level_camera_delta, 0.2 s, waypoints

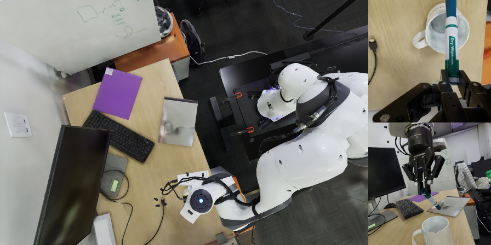R 65 896 -283, 3 97 -26, 99 1 15, 19. Camera 1126, 0 100 9, 100 0 0

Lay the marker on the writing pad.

R499512548516501502481
